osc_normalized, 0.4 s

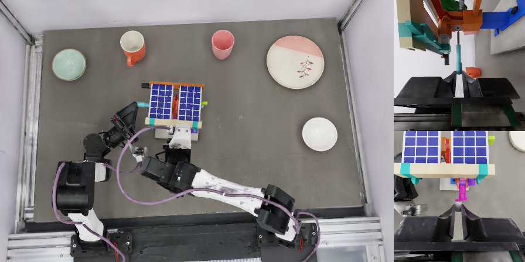R 272 31 165, 78 -9 -62, -12 -99 -1, 14. L 423 170 142, 60 -80 0, 1 1 -100, 15. Camera -14 -11 1441, 26 -1 -97, -5 -100 0

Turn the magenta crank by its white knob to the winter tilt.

[-0.010, -0.094, -0.044, 0.016, -0.015, 0.005, 1.00, 0.000, 0.000, 0.000, 0.000, 0.000, 0.000, 1.00]
